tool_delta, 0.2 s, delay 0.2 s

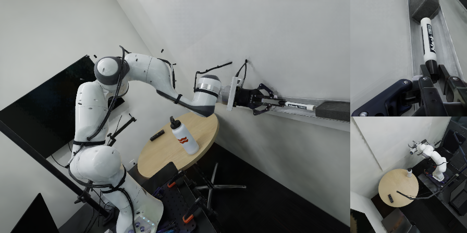R 219 405 605, 69 36 -63, -62 74 -26, 17. Camera 647, -23 36 91, 85 53 0

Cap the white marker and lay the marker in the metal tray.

R496506500497501502483
